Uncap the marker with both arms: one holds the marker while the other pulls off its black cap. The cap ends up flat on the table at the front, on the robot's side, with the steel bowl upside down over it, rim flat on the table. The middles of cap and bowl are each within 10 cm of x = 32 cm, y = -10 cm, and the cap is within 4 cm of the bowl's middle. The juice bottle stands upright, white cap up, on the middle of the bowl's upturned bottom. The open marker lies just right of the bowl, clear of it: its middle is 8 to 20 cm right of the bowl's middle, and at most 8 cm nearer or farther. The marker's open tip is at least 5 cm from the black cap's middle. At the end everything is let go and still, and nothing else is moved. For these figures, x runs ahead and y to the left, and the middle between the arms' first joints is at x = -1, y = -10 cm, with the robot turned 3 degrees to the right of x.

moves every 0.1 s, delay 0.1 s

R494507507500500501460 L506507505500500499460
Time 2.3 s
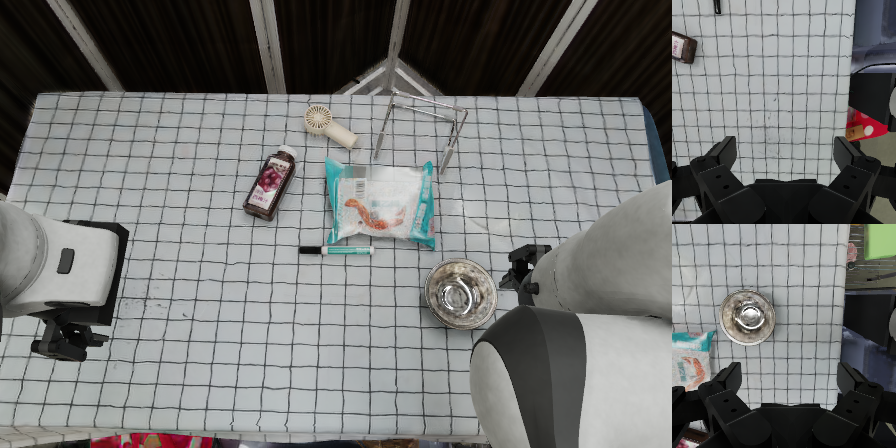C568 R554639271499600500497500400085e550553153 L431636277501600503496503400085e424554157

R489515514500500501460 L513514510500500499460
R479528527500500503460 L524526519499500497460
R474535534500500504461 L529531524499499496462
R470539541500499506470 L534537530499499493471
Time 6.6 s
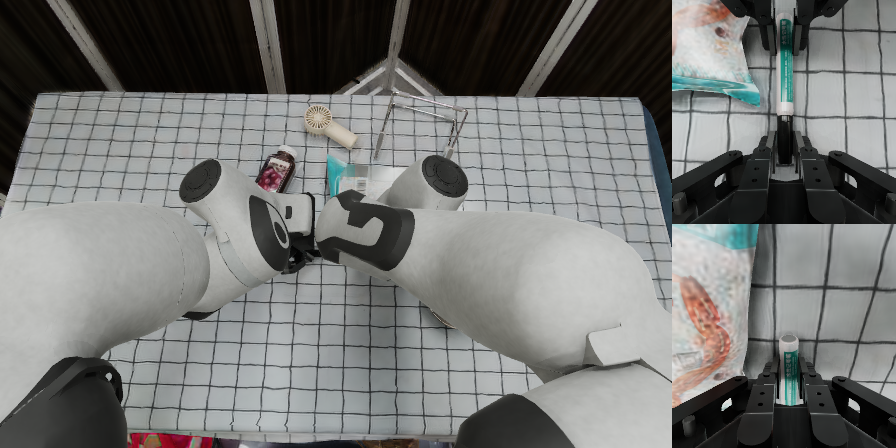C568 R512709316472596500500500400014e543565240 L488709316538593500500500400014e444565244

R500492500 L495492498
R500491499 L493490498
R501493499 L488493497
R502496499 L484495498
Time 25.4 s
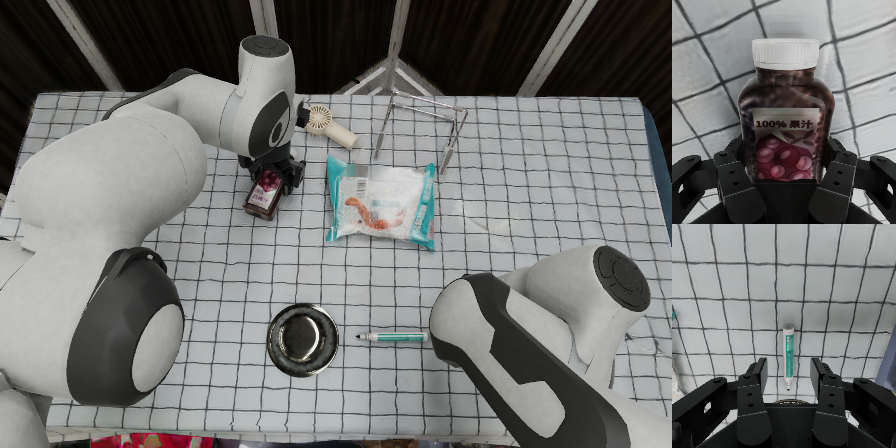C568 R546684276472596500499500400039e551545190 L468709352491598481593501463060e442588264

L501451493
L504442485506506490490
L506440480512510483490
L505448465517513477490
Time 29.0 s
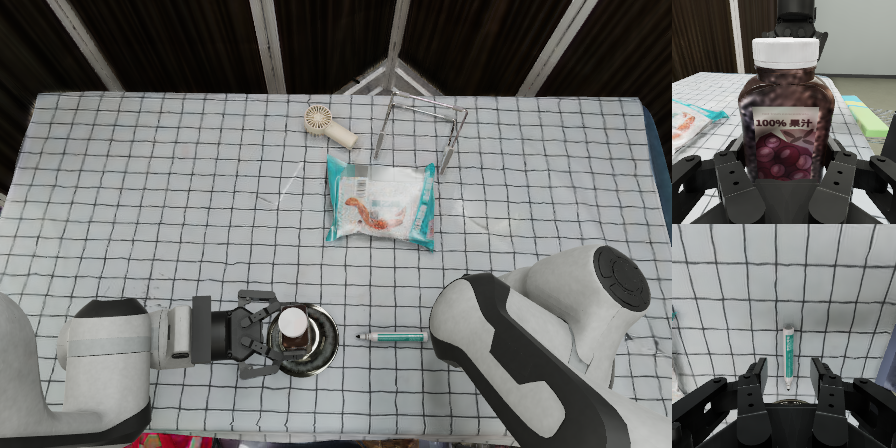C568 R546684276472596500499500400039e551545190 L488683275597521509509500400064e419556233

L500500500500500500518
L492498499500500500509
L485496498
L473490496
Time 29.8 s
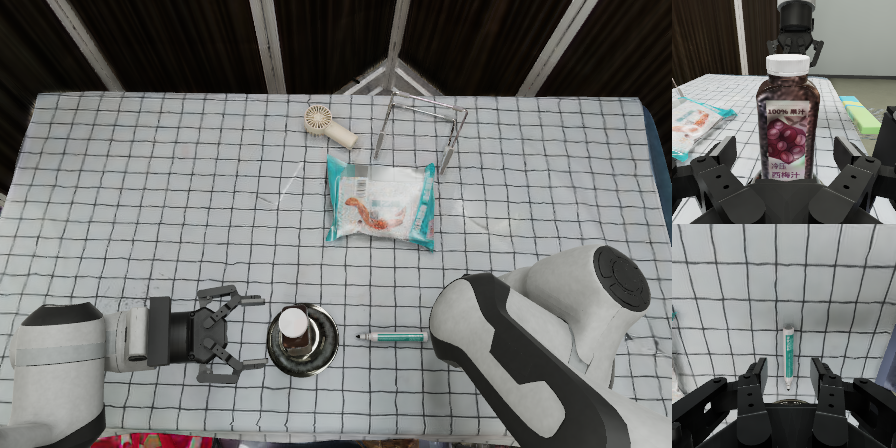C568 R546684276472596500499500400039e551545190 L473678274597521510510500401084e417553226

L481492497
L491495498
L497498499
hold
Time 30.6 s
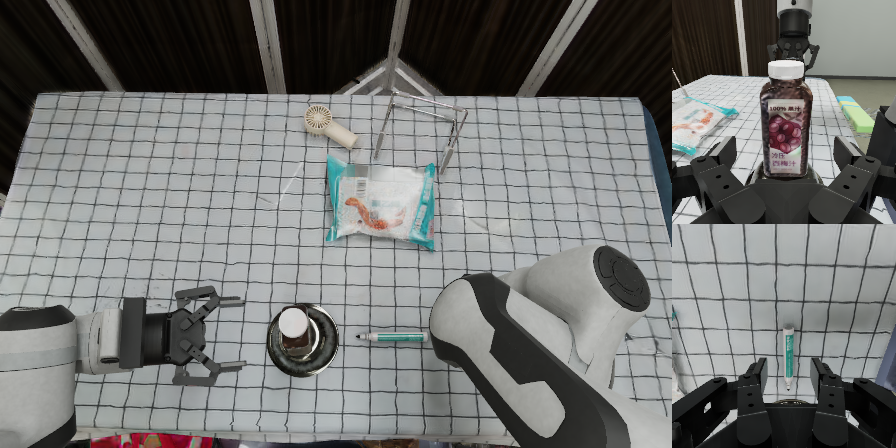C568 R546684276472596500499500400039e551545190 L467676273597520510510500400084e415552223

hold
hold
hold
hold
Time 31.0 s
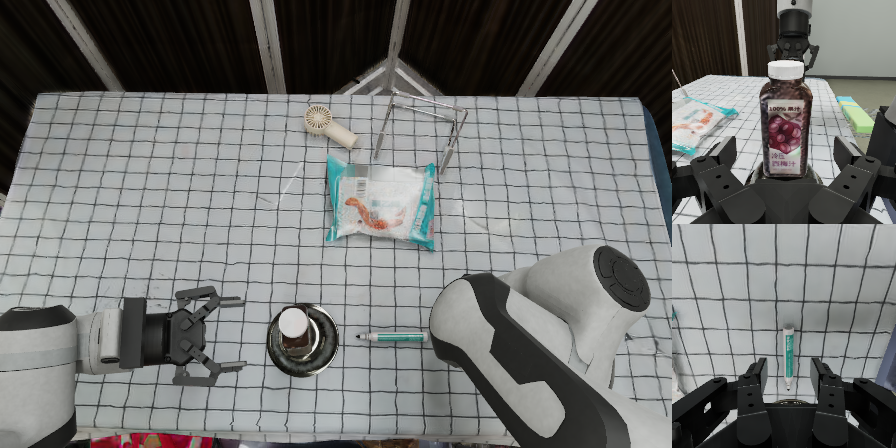C568 R546684276472596500499500400039e551545190 L467676273597520509510500400084e415552223

hold
hold
hold
hold
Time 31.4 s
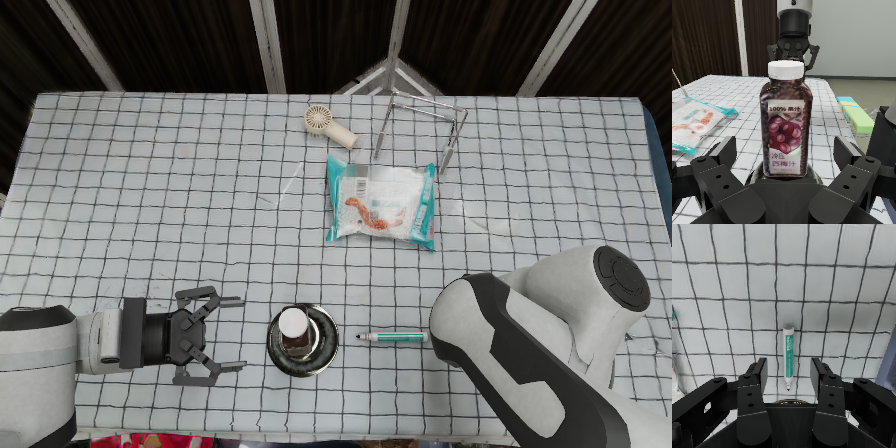C568 R546684276472596500499500400039e551545190 L467676273597520510510500400084e415552223

done
